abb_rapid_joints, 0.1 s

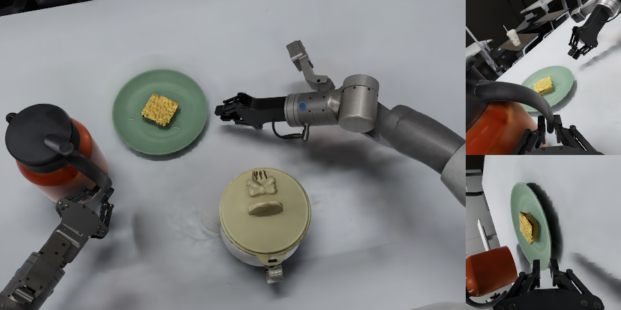R joints 40 28 -61 -62 128 36 -6, 533 -15 52, 37 79 -49, -21 -44 -87, 14. L joints -20 74 72 -100 -31 -32 10, 414 210 109, 74 -64 -20, -66 -66 -36, 12. Camera 133 61 870, 36 -8 -93, -23 -97 0
T_ROB_R: MoveAbsJ [40.2,28.2,-60.6,-61.6,128.2,35.6,-6.0], vmax, fine, tool0;
T_ROB_R: g_MoveTo 13.8;
T_ROB_L: MoveAbsJ [-20.0,74.0,72.2,-99.6,-31.5,-32.0,9.7], vmax, fine, tool0;
T_ROB_L: g_MoveTo 12.5;

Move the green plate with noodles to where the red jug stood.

T_ROB_R: MoveAbsJ [41.0,24.7,-61.5,-56.7,126.3,35.8,-3.7], vmax, fine, tool0;
T_ROB_R: g_MoveTo 14.3;
T_ROB_L: g_MoveTo 0.0;
